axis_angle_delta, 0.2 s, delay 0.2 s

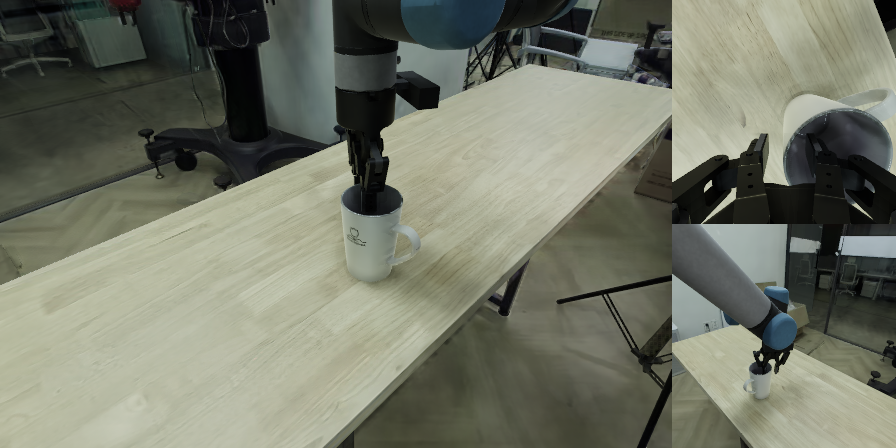R 581 -6 110, -5 3 -100, -83 56 6, 34. Camera 281 348 408, 57 -56 -60, -71 -70 -3

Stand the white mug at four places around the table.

position: 0.3 -0.3 5.5; rotation: -0.98 0.20 0.05 0.2; gripper: 8.5
